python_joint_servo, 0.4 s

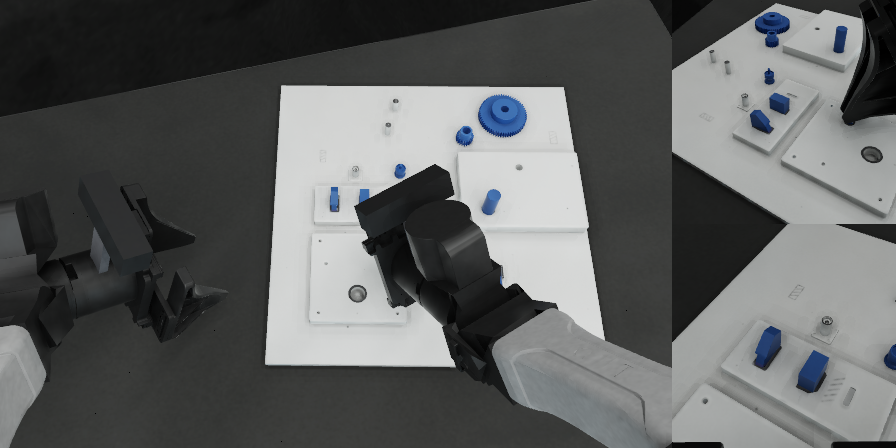R joints 15 107 55 17 0 1, 452 -127 32, 79 21 -58, 25 -97 -1, 9. L joints -6 120 87 -18 58 45, 471 76 90, 25 -88 -41, -96 -28 1, 73. Camera 169 6 763, 42 -11 -90, -27 -96 -1
right.servo_j([0.265, 1.869, 0.959, 0.293, 0.006, 0.009])
right.gripper.move(0.009)
left.servo_j([-0.105, 2.091, 1.513, -0.305, 1.009, 0.794])
left.gripper.move(0.073)

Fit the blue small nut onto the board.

right.servo_j([0.264, 1.822, 0.954, 0.294, 0.002, 0.012])
right.gripper.move(0.028)
